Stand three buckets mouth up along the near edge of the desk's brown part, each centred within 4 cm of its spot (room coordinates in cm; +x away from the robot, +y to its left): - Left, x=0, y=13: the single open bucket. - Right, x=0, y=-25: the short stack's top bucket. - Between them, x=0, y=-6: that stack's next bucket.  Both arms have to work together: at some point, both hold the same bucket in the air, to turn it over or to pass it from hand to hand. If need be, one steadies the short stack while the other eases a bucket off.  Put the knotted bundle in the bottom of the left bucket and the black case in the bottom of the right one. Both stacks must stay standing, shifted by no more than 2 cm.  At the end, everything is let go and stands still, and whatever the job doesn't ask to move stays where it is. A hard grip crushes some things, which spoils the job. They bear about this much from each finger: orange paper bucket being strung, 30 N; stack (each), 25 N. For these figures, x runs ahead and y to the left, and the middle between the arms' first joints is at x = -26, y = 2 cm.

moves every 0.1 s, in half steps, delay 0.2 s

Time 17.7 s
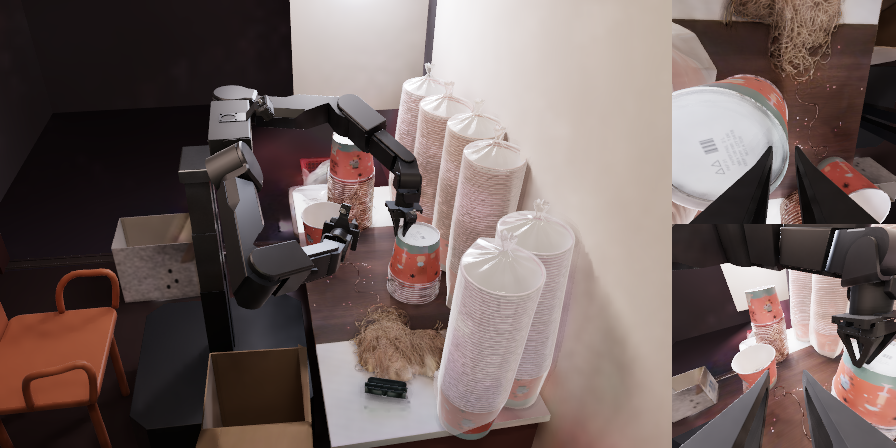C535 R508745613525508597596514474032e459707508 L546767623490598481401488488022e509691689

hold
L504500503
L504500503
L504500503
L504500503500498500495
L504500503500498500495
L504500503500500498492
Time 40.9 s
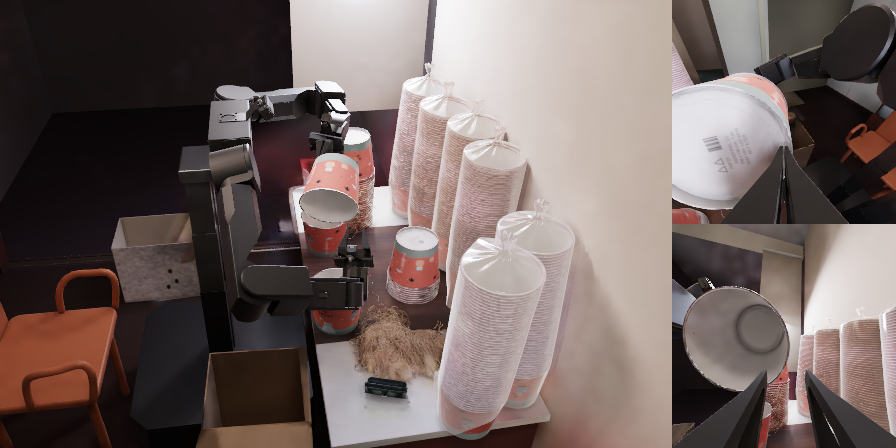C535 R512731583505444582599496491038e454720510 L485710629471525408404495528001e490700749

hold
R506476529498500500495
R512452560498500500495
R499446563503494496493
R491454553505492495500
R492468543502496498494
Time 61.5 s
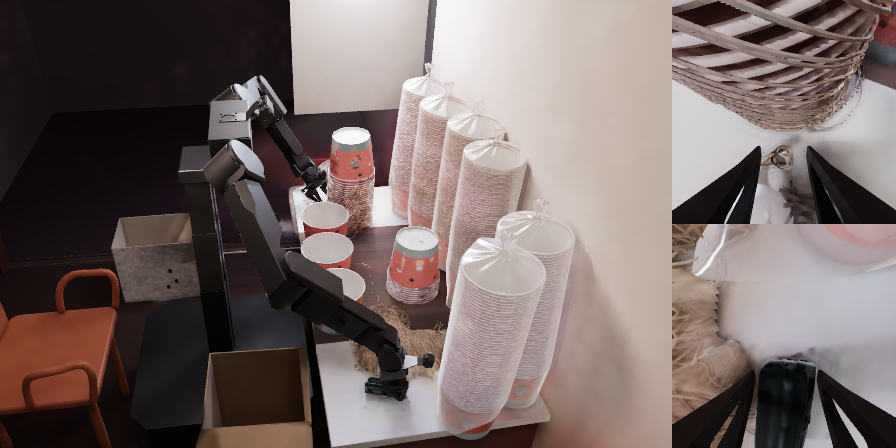C535 R542817518525597498491500400061e475715517 L491812741558569457429518432044e430712782

L506520499
L504522499
L502526498
L498522498
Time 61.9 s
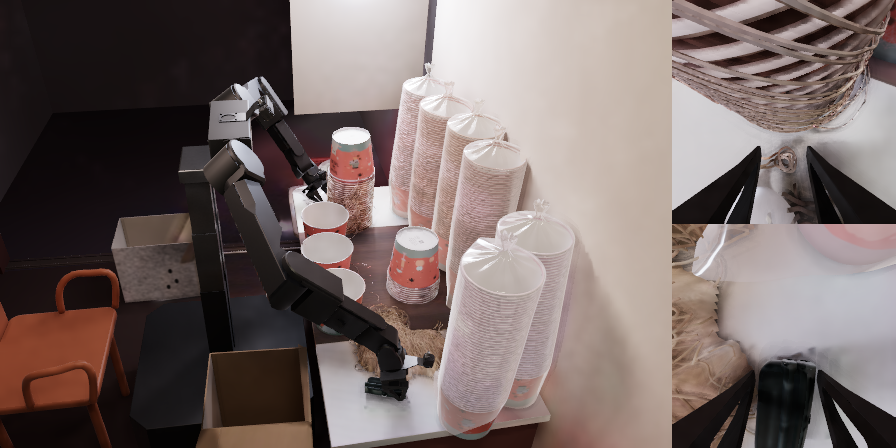C535 R542817518525597498491500400061e475715517 L493813741559568457429518432044e431713782

L496518497
L496516497
L496516497
L496516497
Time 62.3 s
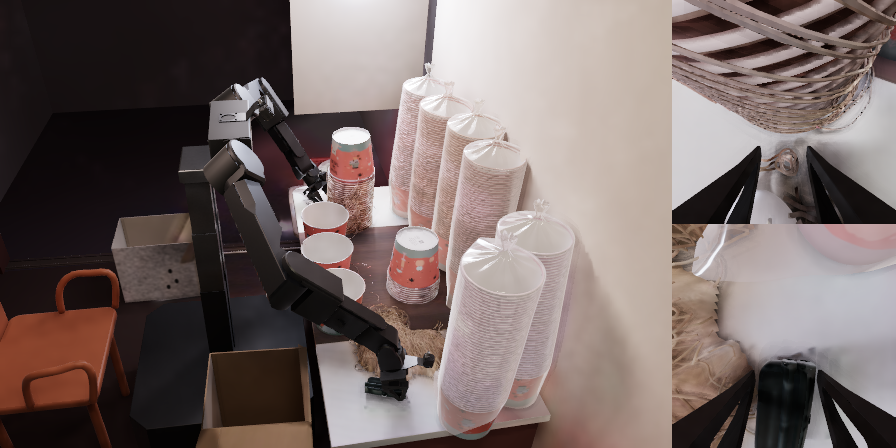C535 R542817518525597498491500400061e475715517 L493814741559568457429518432044e432714782

L496516497
L498512498
L498508498
L498504500
hold
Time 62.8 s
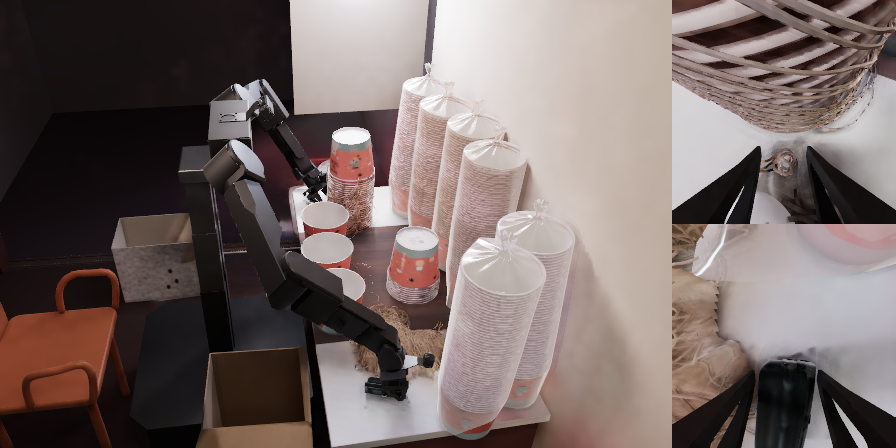C535 R542817518525597498491500400061e475715517 L493815741559569457429518432044e432715782

hold
hold
R500500500500498500482 L500502500498500500464
R502500500500500500482 L500500500498500500464
R502498498500500500492 L500502500500500500479
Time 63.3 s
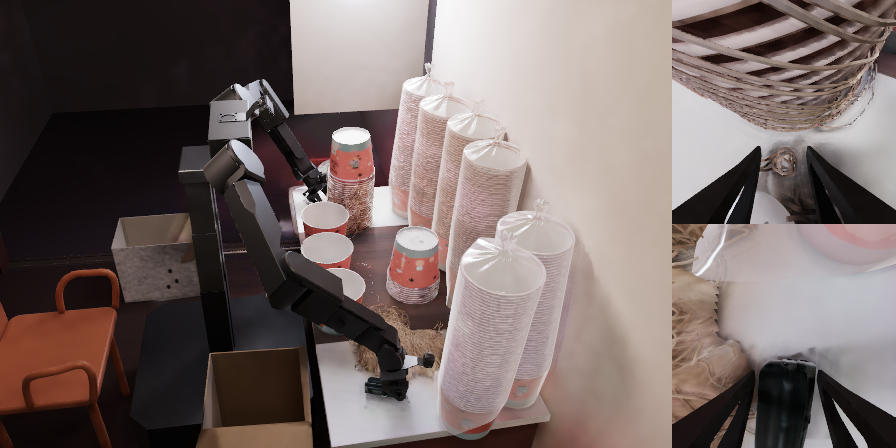C535 R542817518525597498492500400052e475715517 L493816741559568456429518432030e432715781

R500500498500500500492 L500500500500500500488
R500500498500500500492 L500500500500500500488
L500500500500500500488
R489454505 L489454505
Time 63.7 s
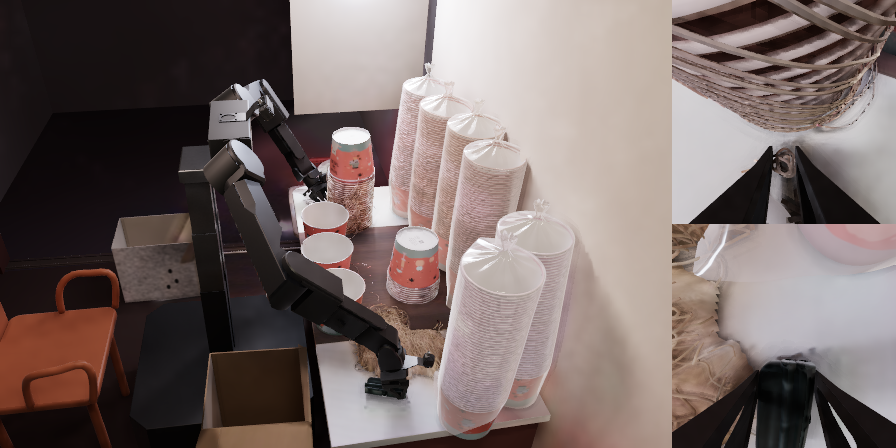C535 R542817518525597498492500400052e475714516 L493816741559568457429518432022e432714782

R478410511 L480408511
R472388541503484494490 L467376503500496502490
R480390572506472487490 L471370490502492502490
R473408605510464489490 L457384446499496508490
R470414613510462489490 L448394426498494512490
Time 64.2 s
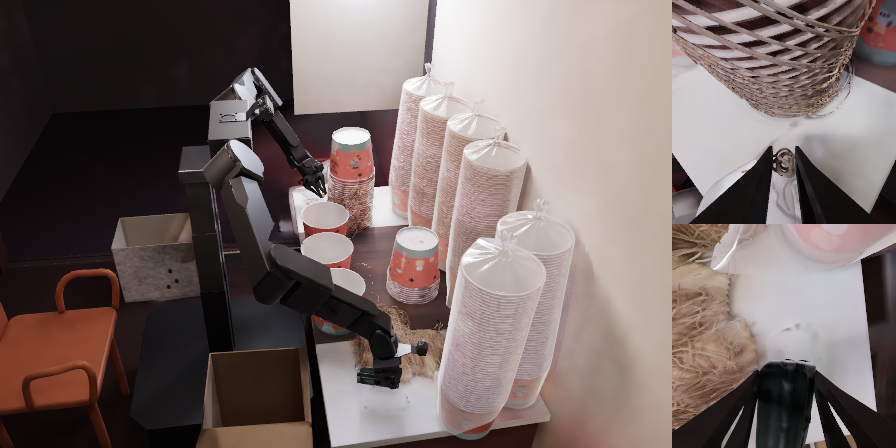C535 R535801519526597497496498400052e467703511 L485801744555574462431515430022e423702784

R477420594508468489490 L464410428497496510490
R479430576505474491490 L479428434497498506490
R482436568505476491490 L489440446499496504490
R489454549503484492490 L493454463
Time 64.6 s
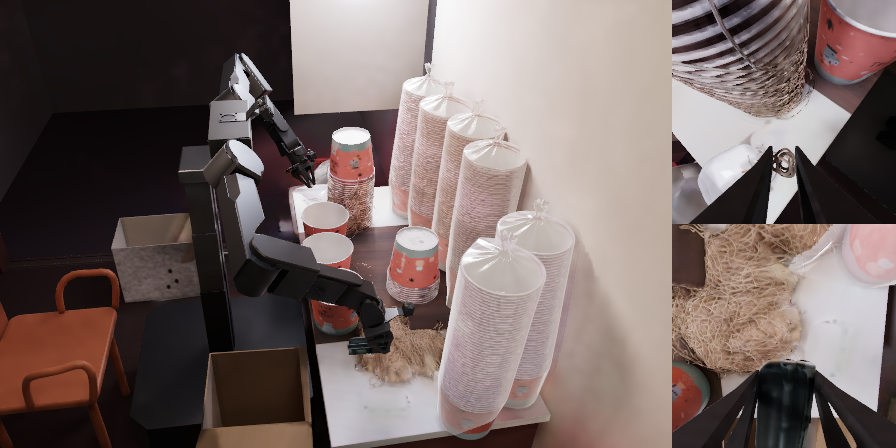C535 R529788536530595506517501401052e459696508 L476788733549580466433509426021e415692785

R489458547503486492490 L500456458500500500490
R484456554503482492490 L503458450503494505490
R478450568503478490490 L509452419496498501490
R478452572503478490490 L516458403492504501490
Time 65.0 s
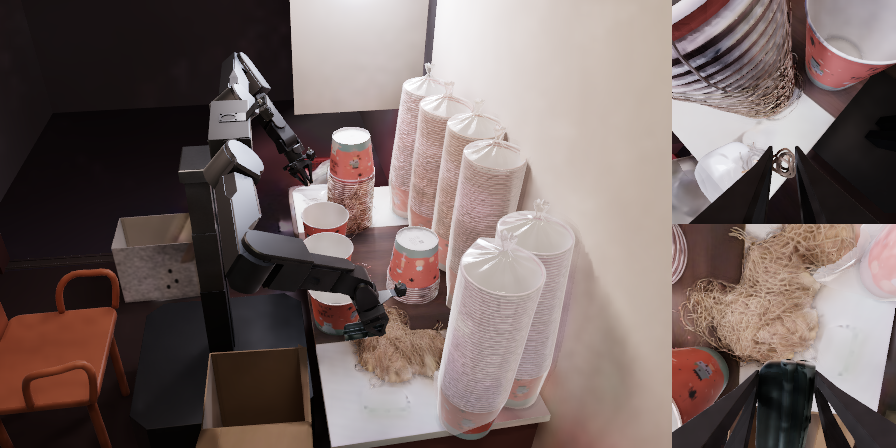C535 R527783543532594510526501403052e457693507 L474784728545584470436508424021e415691785

R473462575505478493490 L522466404494504501490
R473466575505480493490 L526470413
R471472575503484492490 L529474411494504497490
R471476577503482494490 L530478417496502499490
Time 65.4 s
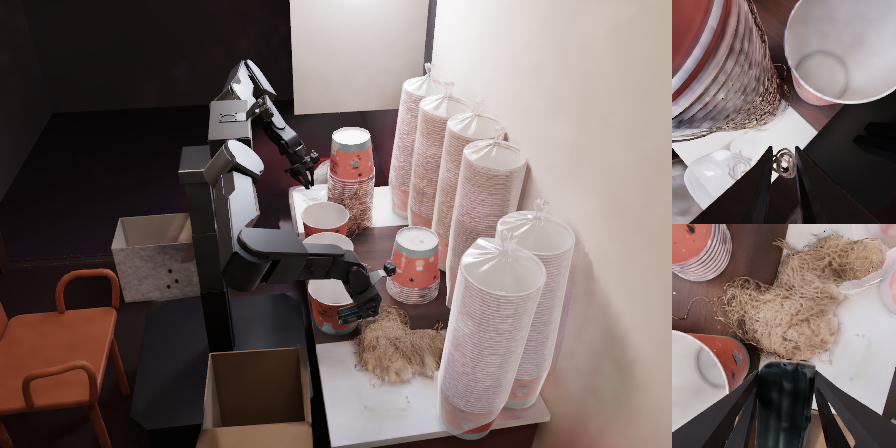C535 R522777555534593515538501407052e455691506 L476780715542587472438505422021e422699784

R466484584505480497490 L534476416494504497490
R465490588507480495490 L534478418494504497490
R461494591507480495490 L533478424496502499490
R458498585504480499490 L533478424e568570459
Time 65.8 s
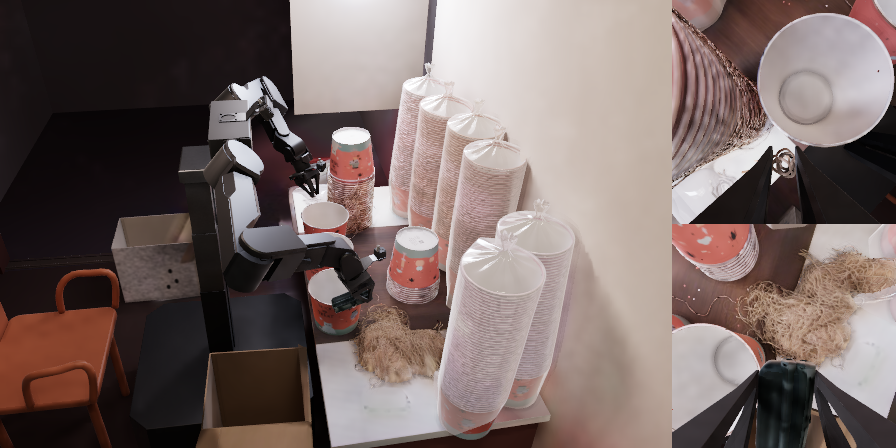C535 R518774566537591517545499411052e456692507 L481780701539588473439503421021e436714781

R456502583506480501490e521540507 L532476428497502495490e562564458
R460502571506484501490e517540506 L522486441496498499490
R467498560506488499490 L515492452
R484488540505490497490 L512492475
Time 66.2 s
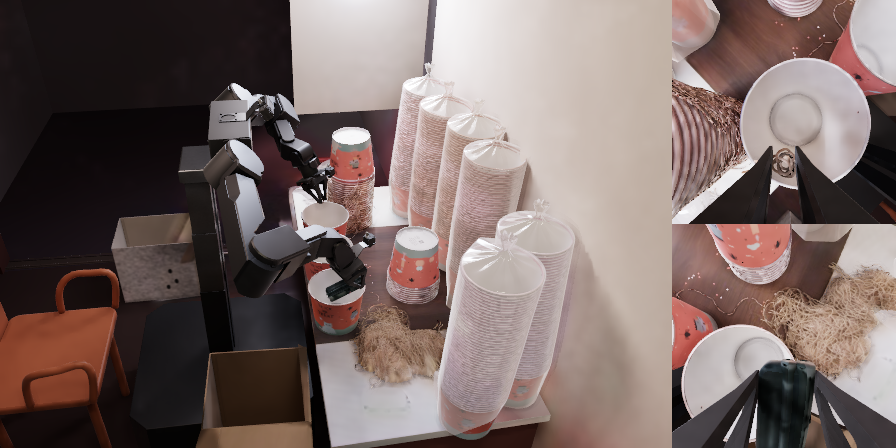C535 R512775578536591521553499415052e461697508 L488778688539588473440502420021e449726773

R483490536504490499490 L513492482500500500490
R485492532502492498490 L516494486
R483494538504492499490 L519492478
R483494536504492499490 L514494484
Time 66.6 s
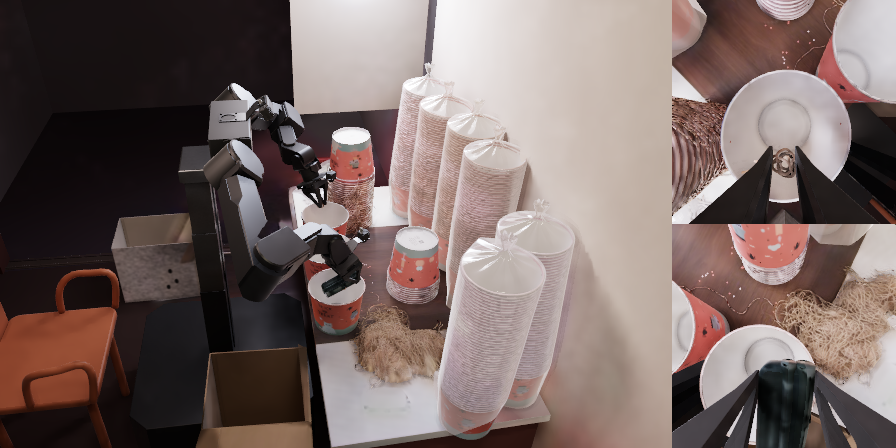C535 R510774584537590523556498417052e463701509 L488778682536589472440500420021e455732768

R482496530504492501490 L516494490
R480498529504492501490 L518492488500500498490
R480500527504492501490 L518492488
R478500527504492503490 L518492488e514508488
